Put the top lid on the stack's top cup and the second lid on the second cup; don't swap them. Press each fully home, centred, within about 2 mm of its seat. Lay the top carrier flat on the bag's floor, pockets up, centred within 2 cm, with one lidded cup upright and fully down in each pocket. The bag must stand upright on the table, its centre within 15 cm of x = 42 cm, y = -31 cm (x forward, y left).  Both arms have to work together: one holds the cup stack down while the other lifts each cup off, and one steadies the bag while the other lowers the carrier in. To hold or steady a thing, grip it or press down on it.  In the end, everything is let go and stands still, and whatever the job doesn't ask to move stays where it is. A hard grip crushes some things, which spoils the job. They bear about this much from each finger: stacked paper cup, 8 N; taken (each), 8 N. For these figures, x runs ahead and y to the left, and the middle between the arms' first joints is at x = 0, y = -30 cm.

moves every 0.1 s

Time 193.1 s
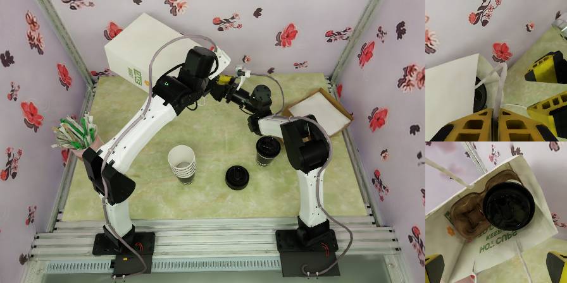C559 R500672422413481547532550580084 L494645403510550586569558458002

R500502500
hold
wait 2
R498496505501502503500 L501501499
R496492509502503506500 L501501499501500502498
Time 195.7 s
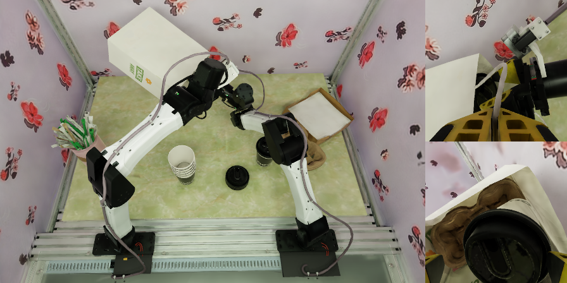C559 R488670431419466548529549583084 L498649400505546589560570460002

R495506500 L498496502
R496505500 L498498502
R498504501 L498499502
R499503501 L499499502
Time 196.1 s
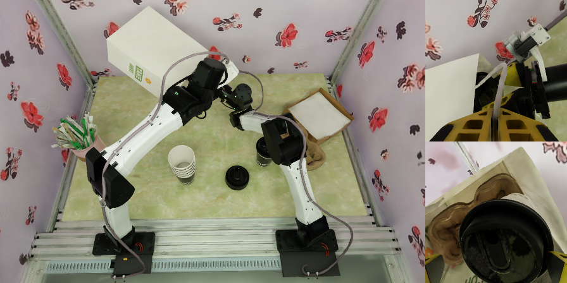C559 R487671431419467548529550582084 L498649400505545589560570461002

L499499502
hold
hold
hold
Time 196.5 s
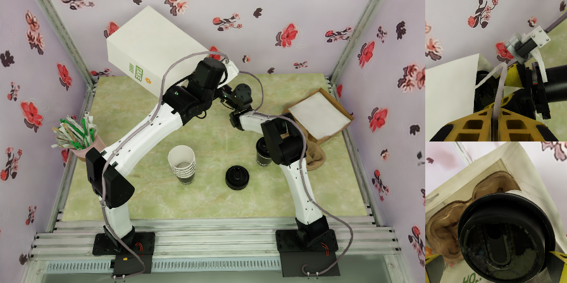C559 R487672432419468549529550581084 L498648400505545589560570461002

R501498500
hold
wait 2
R500502503499502498500
R499506505497503496500
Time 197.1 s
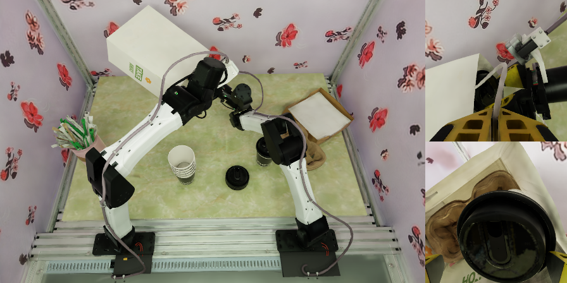C559 R487672432419468549529551581084 L498648400505545589560570461002

R499506505497503496500
R499503504497503496500
R499499502497503495500
R499498502496504495500
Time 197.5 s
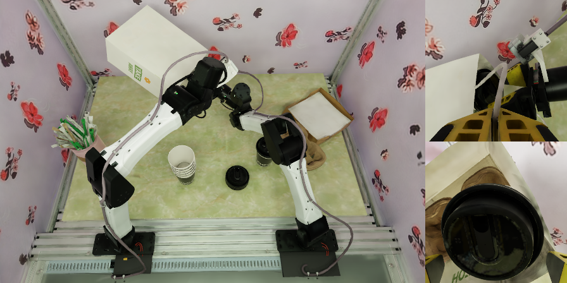C559 R487675434419473552533553578084 L497648401504545589560570462002

R498496501495504494500 L503501499
R498492500495504494500 L503501499
R500491500495504494500 L504501499
R502491501495505494500 L504501499
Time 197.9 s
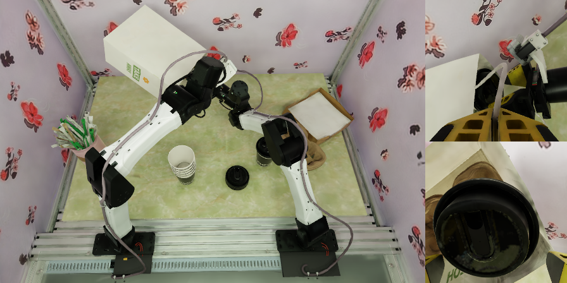C559 R485676434419478555536555575084 L497648401503544589561570463002

R503491501495505494500 L504501499
R503490500496505494500 L505501499
R503489500496505495500 L505502498
R503486499497505496500 L504502499
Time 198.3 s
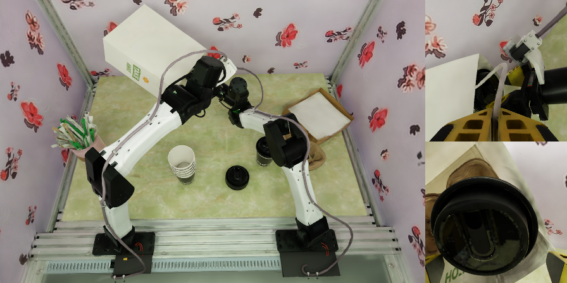C559 R485675435419484557540556573084 L497648401503544590561570463002

R504484498499504498500 L504503499
R504485498499504498500 L503503499
R505485497500503499500 L503503499
R505485497501503499500 L503503499
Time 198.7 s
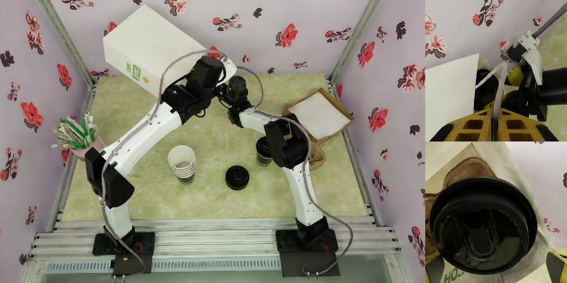C559 R484675435420486558542556571084 L497648401503544590561570463002

R505485497 L503503499
R505485497 L503503499
R505485497 L503503499
R505486497 L503503499
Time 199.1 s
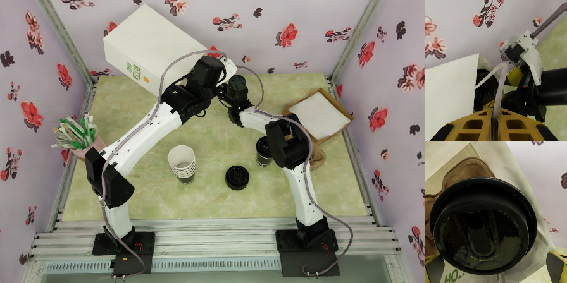C559 R485674435421487560543556570084 L497647401504544590561570463002

R504488496 L502504499
R501494496 L498503501
R500500497 L494503503
R499501498 L493503503500497502498
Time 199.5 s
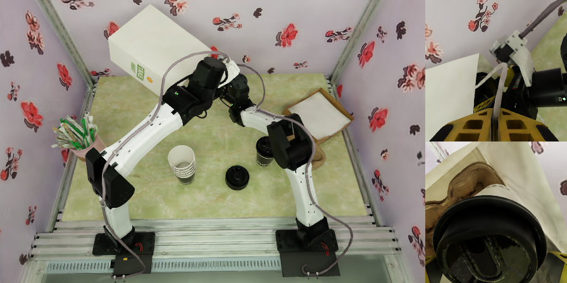C559 R486671435422486561545556570084 L499647400507544589561569461002

R499500498 L493503503500497502498
R499500498 L493503503500498502498
R499500498 L494503502
R499499498 L496503501
R499499498 L496503501
R499499498 L496503501
R499499499 L496503501
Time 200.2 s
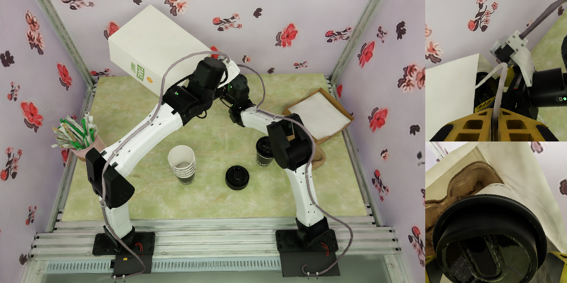C559 R486672435422486561545556570084 L499648400507544589561569461002

R499498499 L496502501
R499498499 L496501501
R499498499 L497500501
R500498500 L498500501
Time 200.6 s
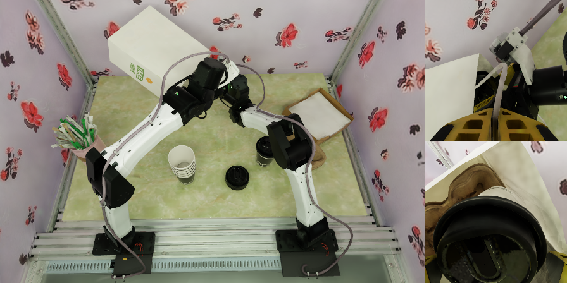C559 R486672434422486561545555570084 L499649400506545589560570461002

R500498500 L498499500
hold
hold
L500497500
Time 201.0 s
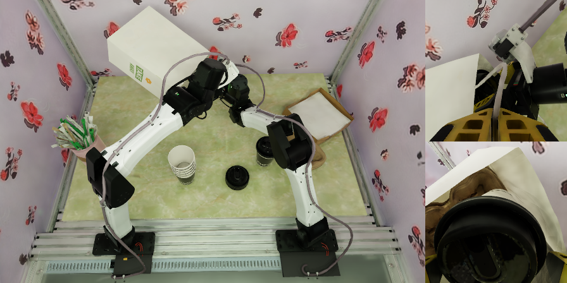C559 R486671434422486560544555571084 L498649400505545589560570461002

L500497500
L500497500
L500497500
L499496501500500498498
L498495501499500497498
L498494502498500495498
L498493501497500494498
L500492500497501492498
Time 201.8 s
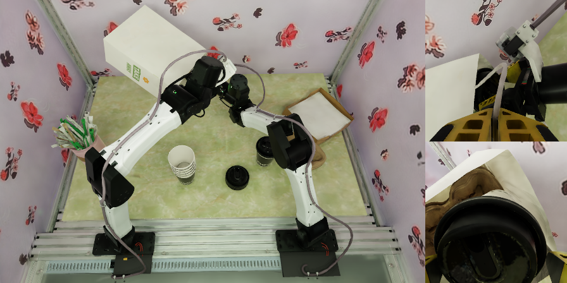C559 R486671434421486560544555571084 L496648401504544589562569463002

L501494500495502492498
L502497499494502492498
L502497499494502492498
R501500499 L504500500494502492498
